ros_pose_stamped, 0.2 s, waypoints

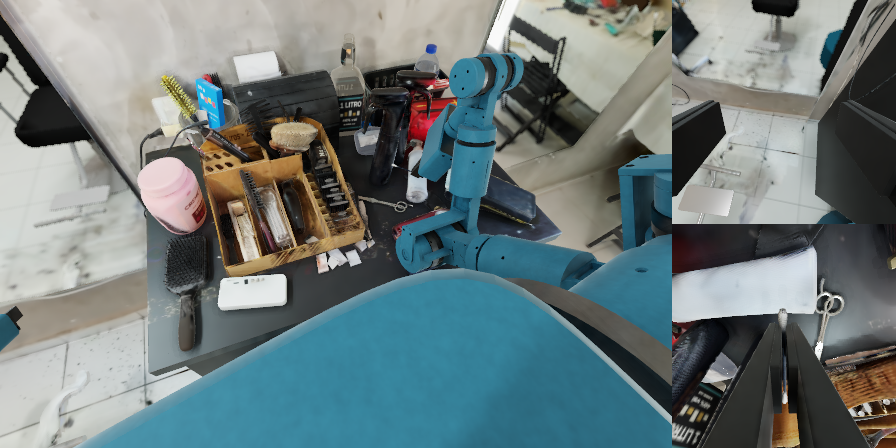R 435 -494 98, 29 9 -95, -67 73 -13, 2. L 544 420 43, 77 -1 -64, -1 -100 1, 72. Base. Head -30 54. Camera 53 -31 650, 50 -31 -81, -50 -87 2
right_pose: {position: {x: 0.4354, y: -0.4936, z: 0.0975}, orientation: {x: -0.366, y: 0.918, z: -0.010, w: 0.154}}
right_gripper: {position: 0.0025}
left_pose: {position: {x: 0.5437, y: 0.4202, z: 0.0429}, orientation: {x: 0.906, y: -0.002, z: 0.423, w: 0.005}}
left_gripper: {position: 0.0720}
base: {forward: 0.0000, left: 0.0000, turn_left: 0.000}
head: {pan: -0.523, tilt: 0.941}

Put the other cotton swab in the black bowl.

right_pose: {position: {x: 0.4440, y: -0.5263, z: 0.0953}, orientation: {x: -0.366, y: 0.919, z: -0.012, w: 0.146}}
right_gripper: {position: 0.0000}
left_pose: {position: {x: 0.5438, y: 0.4201, z: 0.0428}, orientation: {x: 0.906, y: -0.002, z: 0.423, w: 0.005}}
base: {forward: 0.0000, left: 0.0000, turn_left: 0.001}
